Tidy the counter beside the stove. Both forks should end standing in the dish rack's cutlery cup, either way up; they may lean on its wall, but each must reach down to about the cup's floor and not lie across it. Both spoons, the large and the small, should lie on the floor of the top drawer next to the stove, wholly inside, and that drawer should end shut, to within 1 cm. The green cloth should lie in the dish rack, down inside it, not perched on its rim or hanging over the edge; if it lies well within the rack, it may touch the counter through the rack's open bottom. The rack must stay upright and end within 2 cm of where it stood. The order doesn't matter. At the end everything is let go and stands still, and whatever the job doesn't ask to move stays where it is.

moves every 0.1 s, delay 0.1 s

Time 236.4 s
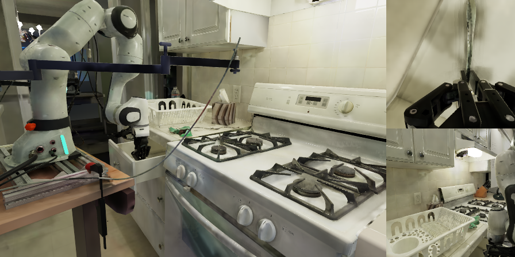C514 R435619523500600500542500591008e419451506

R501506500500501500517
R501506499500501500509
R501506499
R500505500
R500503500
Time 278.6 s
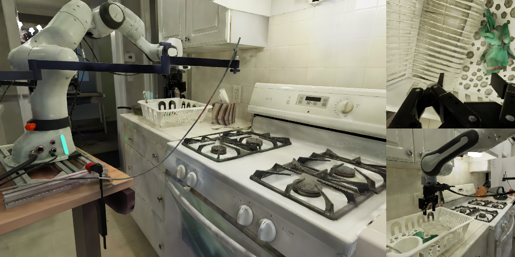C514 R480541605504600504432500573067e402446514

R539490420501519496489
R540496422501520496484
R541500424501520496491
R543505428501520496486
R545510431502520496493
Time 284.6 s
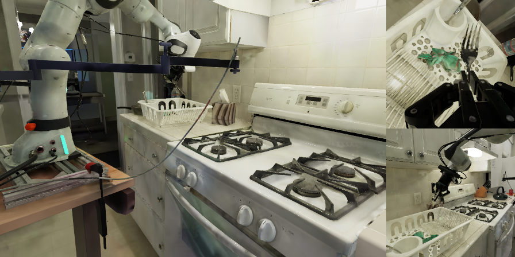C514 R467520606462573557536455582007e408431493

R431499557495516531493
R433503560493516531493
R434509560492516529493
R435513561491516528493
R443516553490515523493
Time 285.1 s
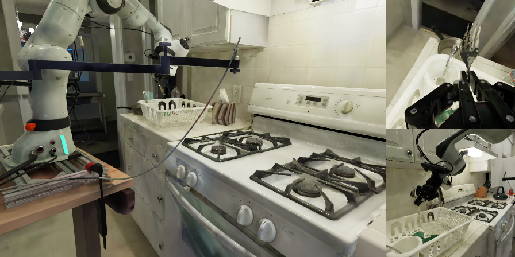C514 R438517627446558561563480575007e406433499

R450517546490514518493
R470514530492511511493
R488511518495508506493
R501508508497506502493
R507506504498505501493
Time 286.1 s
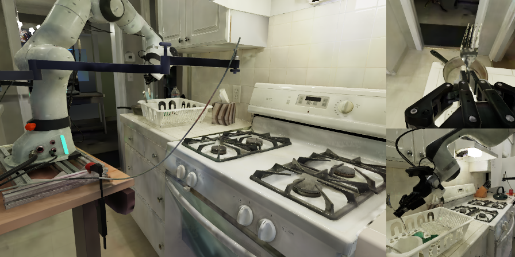C514 R423521640443553563575501566007e403438506

R499501502
hold
hold
hold
hold
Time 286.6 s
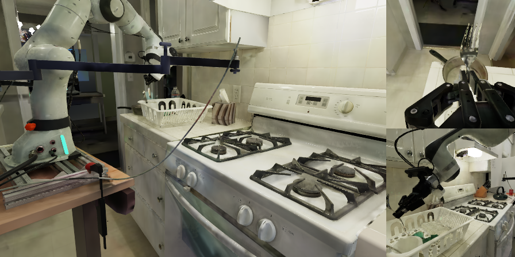C514 R422521641444553563575501566007e403438506

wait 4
R500516499
R501532498
R502547498
R503556498
R503557498
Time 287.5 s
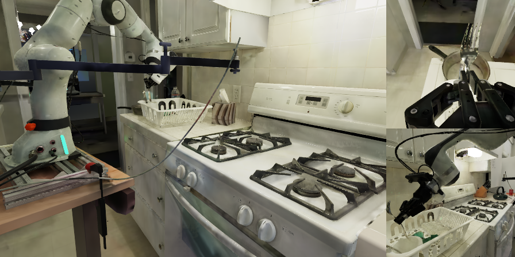C514 R423530640444554563576503565007e404441508

R503554499503499498493
R503540501504499498493
R503528502504499499493
R503515503504499499493
R503507503504499499493
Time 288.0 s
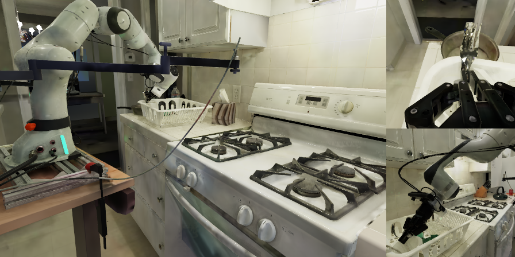C514 R423549639444555562576503565007e407448513

R502501503504499499493
R501499502503499499493
R501498502503499499527
R501498501503499499527
R501498501503499499527
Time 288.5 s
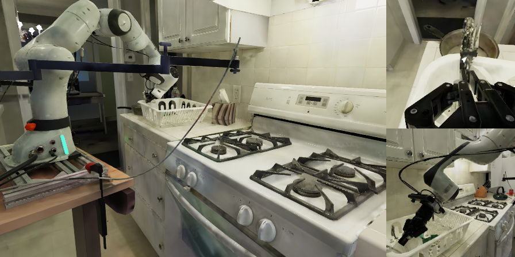C514 R424549640444554563576503565016e408450513

R501499500503499499518
R501500500502499499510
hold
hold
hold
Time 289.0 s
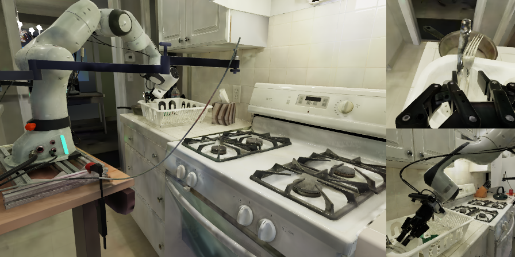C514 R424549640444553564576501566034e408450513

hold
hold
R505491492
R512482485
R520465475500500500517
R524450466500499500517
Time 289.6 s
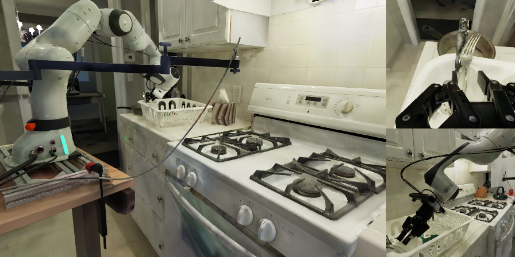C514 R426548640445553565576500565035e409449512

R519438462499498501540
R512432461498497501540
R504438465496498502532
R498447468495498502523
R493467473494499502514
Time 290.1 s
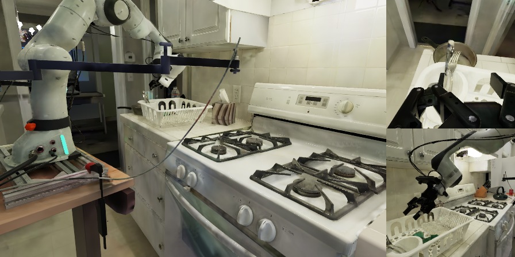C514 R437527634446551567576496565074e409440504

R491484477494499502506
R490495480494499503500
R491500482495498503500
R492500484495498503500
R492498485495499503500
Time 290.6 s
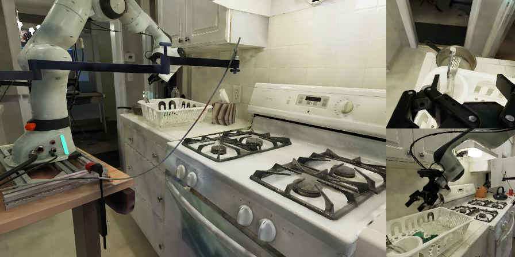C514 R436522631445552566576497565085e407436501

R494497487496499502500
R495495491
R497496495
R498498498
hold
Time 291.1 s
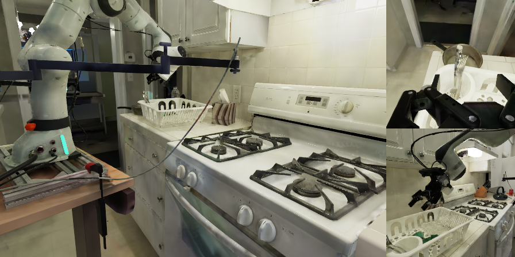C514 R435520627444553563575501566085e407434500

R499503502
R500503502
R501502502
R502501502
R502501502
R502501503
R502501503
R502501503
R502501503
R502501503
R502501503
R502501503
R502501503
R502501503
R502500502
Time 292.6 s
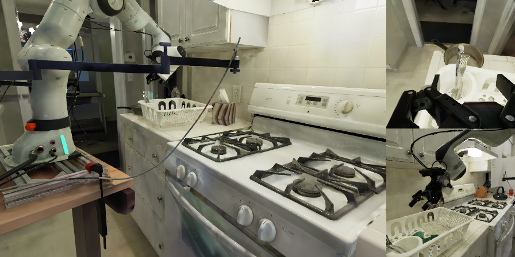C514 R434521627444553563575501566085e406434500

R501500502
hold
hold
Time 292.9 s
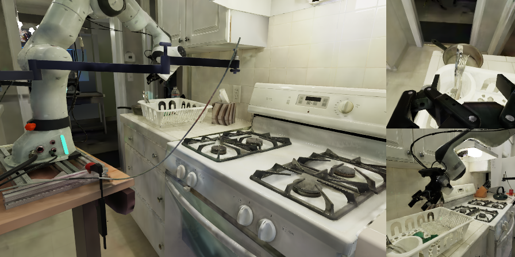C514 R435521627444553563575501566085e406434500

done
